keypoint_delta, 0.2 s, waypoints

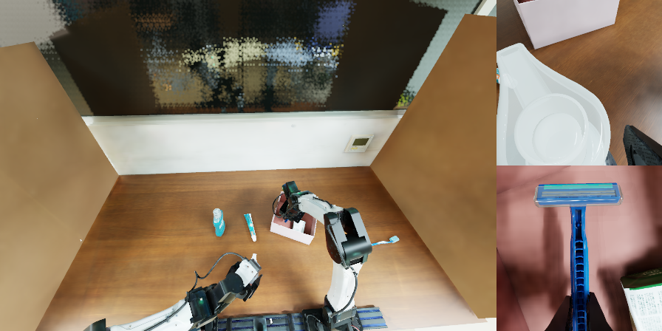R 211 854 486, 3 96 27, 79 14 -59, 9. L 28 779 217, 62 50 60, 70 0 -71, 59. Camera 897, 1 71 70, 100 -1 0

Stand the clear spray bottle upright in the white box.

R500521495502505485495503491 L498501503493502507504501494
